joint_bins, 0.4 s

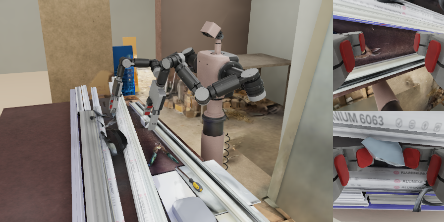R joints -28 74 -115 39 27 -81 4, 594 -566 42, 27 -2 -96, 5 100 0, 25. L joints -154 -105 128 -75 -44 105 -60, 479 75 193, 13 -41 -90, -6 -91 40, 106. Camera 946 1678 866, -32 -88 -34, -94 34 0

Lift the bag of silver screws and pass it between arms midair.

148 132 116 83 142 150 101 28 128 128 128 128 128 128 128 254
